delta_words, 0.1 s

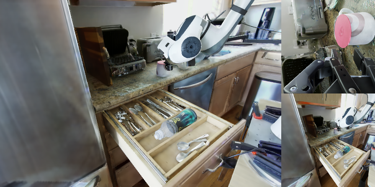R 135 202 808, -8 34 94, 3 94 -34, 34. Camera 340, -2 46 89, 100 4 0

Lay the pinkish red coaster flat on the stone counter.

R right 3 down 15 away 10 tipaway 6 cw 1 tipleft 1 close 4
